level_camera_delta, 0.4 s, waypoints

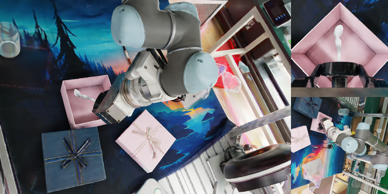R 140 675 302, -34 93 15, 41 1 91, 64. Camera 761, 35 83 43, 92 -39 0

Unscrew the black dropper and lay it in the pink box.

R500525500500500500489
